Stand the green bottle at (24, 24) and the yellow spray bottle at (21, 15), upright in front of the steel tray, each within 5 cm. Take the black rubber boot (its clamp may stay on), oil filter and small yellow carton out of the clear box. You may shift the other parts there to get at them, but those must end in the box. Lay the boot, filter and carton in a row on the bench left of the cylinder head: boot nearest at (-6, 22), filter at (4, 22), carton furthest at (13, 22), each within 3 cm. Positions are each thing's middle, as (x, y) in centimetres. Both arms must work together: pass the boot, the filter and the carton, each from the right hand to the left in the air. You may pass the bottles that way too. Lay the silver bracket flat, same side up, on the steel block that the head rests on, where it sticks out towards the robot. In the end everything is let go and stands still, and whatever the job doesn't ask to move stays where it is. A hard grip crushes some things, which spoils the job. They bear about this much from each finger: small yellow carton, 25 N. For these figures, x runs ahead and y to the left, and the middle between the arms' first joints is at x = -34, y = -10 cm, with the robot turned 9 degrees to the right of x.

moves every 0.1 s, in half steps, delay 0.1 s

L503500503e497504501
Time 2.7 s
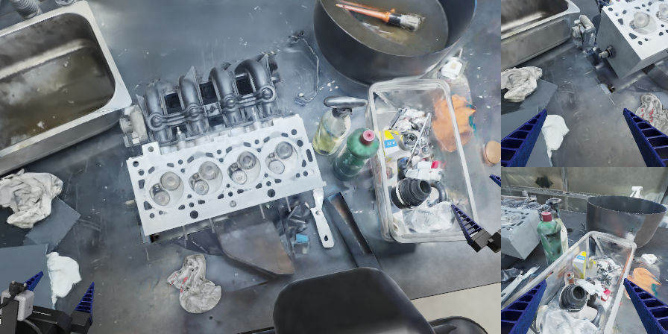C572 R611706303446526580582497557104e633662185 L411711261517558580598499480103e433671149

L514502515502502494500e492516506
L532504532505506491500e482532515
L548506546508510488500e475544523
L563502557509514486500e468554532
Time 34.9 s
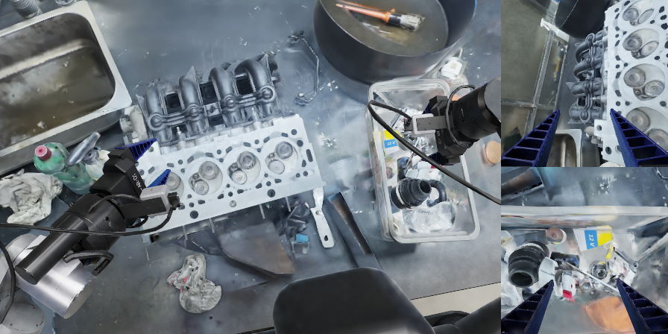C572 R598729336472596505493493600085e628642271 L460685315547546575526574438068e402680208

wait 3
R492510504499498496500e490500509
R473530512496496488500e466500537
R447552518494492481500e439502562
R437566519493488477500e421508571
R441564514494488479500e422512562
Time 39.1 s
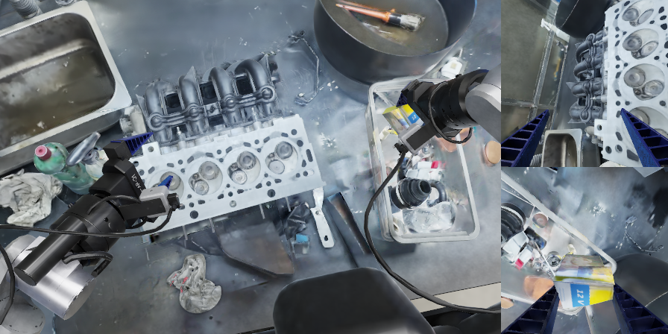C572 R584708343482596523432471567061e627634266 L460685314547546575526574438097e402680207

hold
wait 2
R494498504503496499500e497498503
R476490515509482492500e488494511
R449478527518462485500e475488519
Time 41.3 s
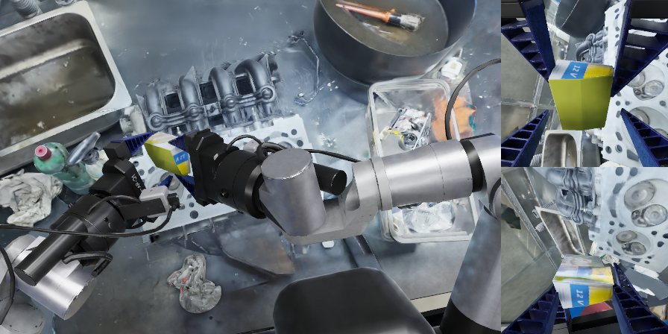C572 R464680309435561545513567427061e579624283 L460685314547546575526574438097e402680207

R497500495
hold
hold
hold
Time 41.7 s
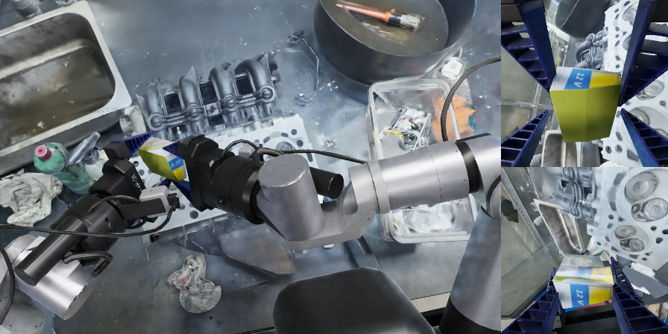C572 R463680309434561545514568428061e578624283 L460685314547546575526574438097e402680207

L502502501500500500495
L502506501500500500495
L502504501500500500493
L502502501500500500493
L500500500500500500493
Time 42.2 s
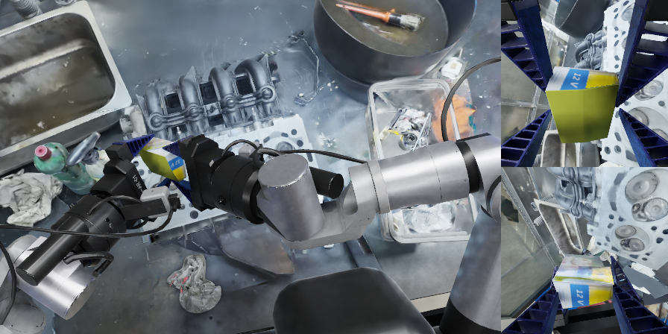C572 R463680309434561545514568428061e578624283 L460686314547546575526574438088e402680207

L500500500502500501493
L500500500502500501493
L501498503500500500493
L499498502500498500493
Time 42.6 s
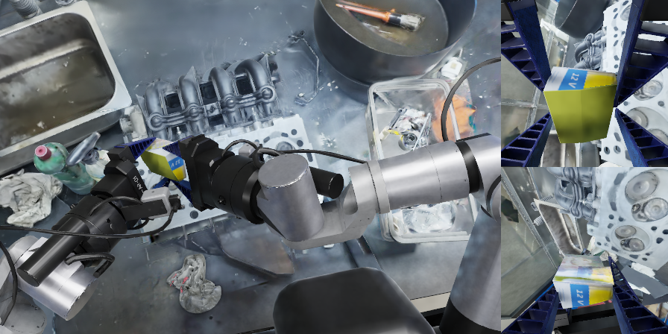C572 R463680309434561545514568428061e578624283 L461686314547546575526574438080e402681207

L500498500500500500493
L500500500500500500493
L499500502501498498493
L500500500500500500493
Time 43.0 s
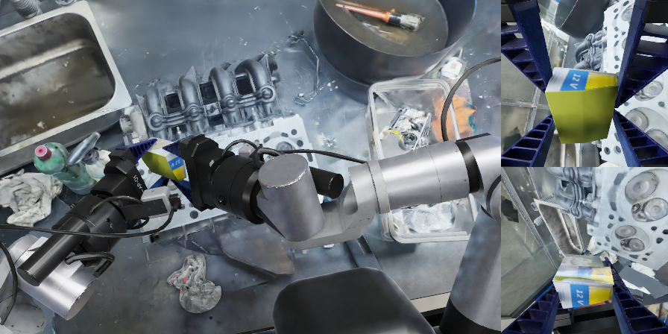C572 R463680309434561545514568428061e578624283 L460686314547546576526574439070e402680207

L501502498500500500493
L498500499500500500493
L500500500500500500493
L500500500500500500493
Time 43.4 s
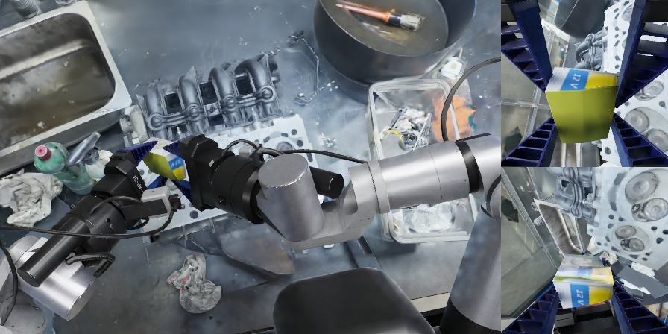C572 R463680309434561545514568428061e578624283 L461686314547546576526574439061e402680207

L500500500500500500493
L500500500500500500495
R501498498500500500540 L500500500500500500495
R503496499500500500540 L500500500500500500506
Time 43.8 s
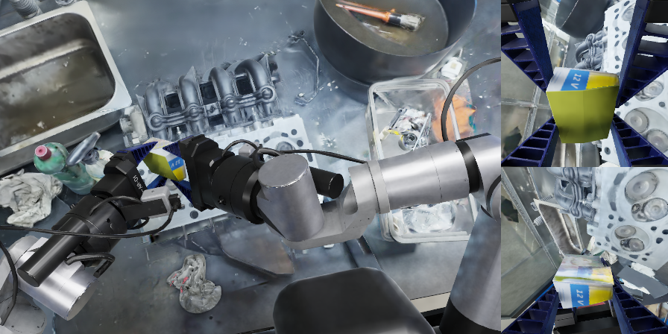C572 R463680309434561545514568428067e578624283 L461686314547546576527574439060e402680207

R501498498498500499530
R501500496498500499510
hold
hold
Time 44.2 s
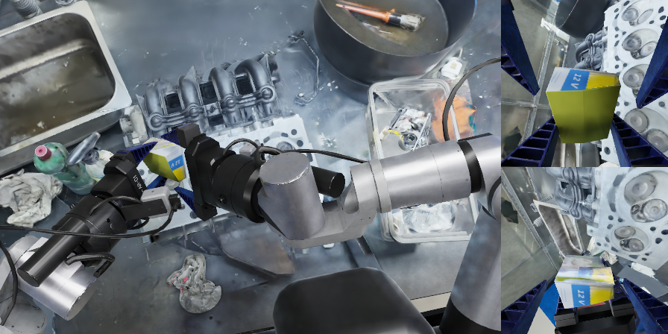C572 R464680309435561544514567427102e579623283 L461686314547546576527574438060e403682206

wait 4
L491504501499496491500e503512492
L465518505497488472500e511546472
L424538506493474447500e525578445
L379558497490458435500e543592417
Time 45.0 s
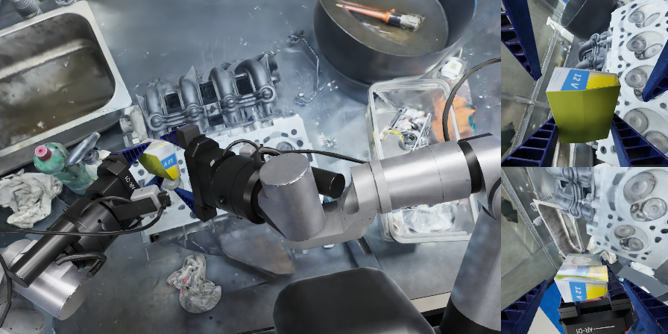C572 R464680308434561544514567427102e579623283 L456688315548540578541568440060e405687203

L351572479492450436500e556584403
L351572465493450447500e557564405
L393552468494464468500e542534436
L455520483498486487500e518512472
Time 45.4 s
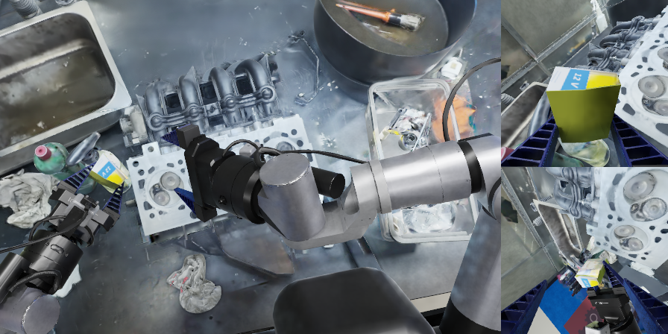C572 R464680308435561544514567427102e579623283 L428701311535527590580541457060e414702187

L491502495
hold
hold
hold
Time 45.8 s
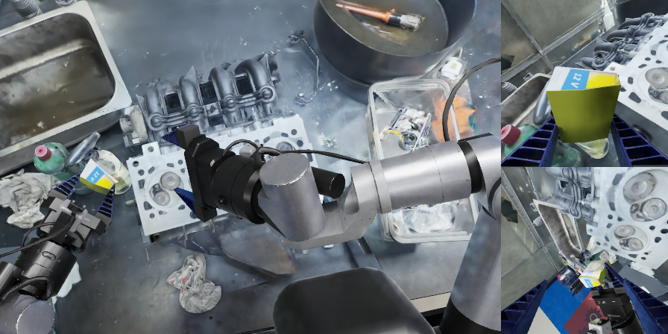C572 R464680308435561544514567427102e579623283 L425703309533526591583538459060e416704184

hold
L486516504502492494500e508510494
L453560508503476478500e531534483
L421628503501458460500e560558472
L412684485497444453500e583570467
L434708465494444456500e594566466
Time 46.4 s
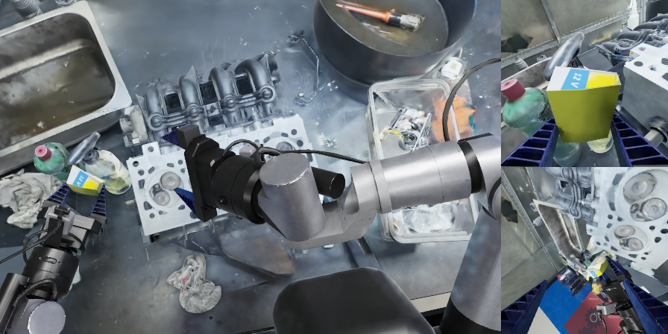C572 R464680308435561544514567427102e579623283 L413719310515519597596521481060e424711180

L467688455493454464500e585550474
L491628465493470477500e558530486
L501554484494488492500e523512495
L503508499
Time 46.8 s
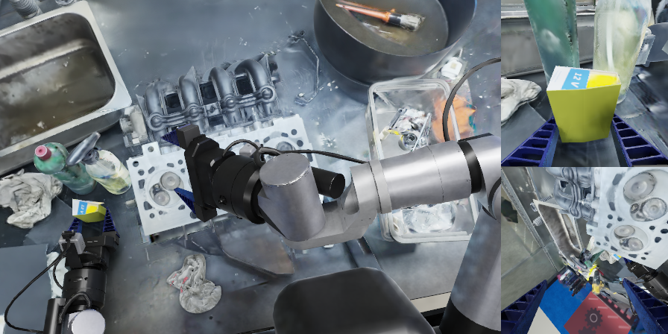C572 R464680308435561544514567427102e579623283 L406751303491522597600499509060e439721175

hold
hold
hold
R500498500500500500495 L502502501
R500498500500500500495 L502504501
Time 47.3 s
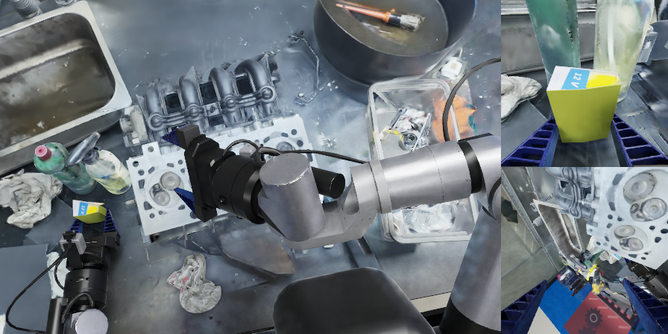C572 R464680308435561544514567427102e579623283 L406751303491523597600500510060e439721175

R500498500502500501493 L502506501
R503498499502500501493 L502504501501502498532
R503498499501500498493 L501504503501502498532
R502498501500500500493 L499504502500500500521
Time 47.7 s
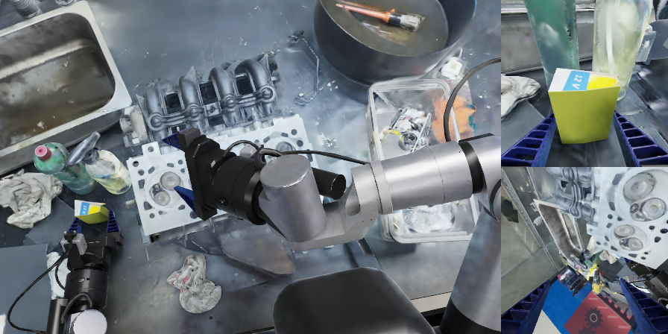C572 R464679308435561545514568428092e579623283 L406752303491522597600499509078e440721175

R500498500500500500493
R498500499500500500493
R498500499500500500493
R498500499500500500493
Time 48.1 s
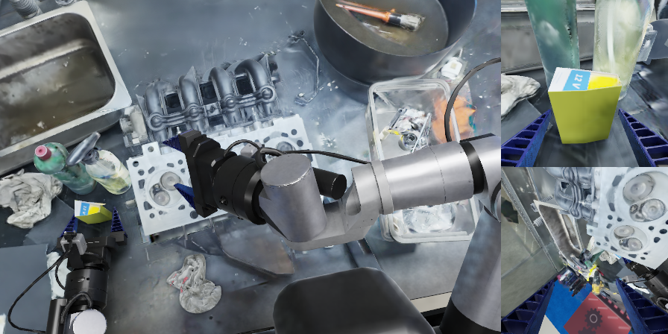C572 R464679308435561545514567427082e579623282 L406752303491522597600499509091e440721176

R500500500500500500493
R500500500500500500493
R500500500500500500493
R500500500500500500493
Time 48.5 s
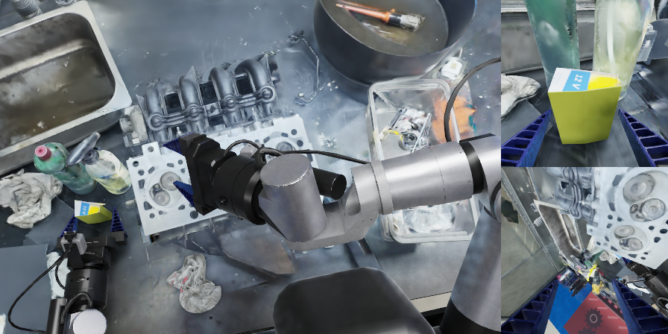C572 R464679308435561545514567427072e579623282 L406752303491522597600499509091e440721176

R500500500500500500495
hold
hold
hold
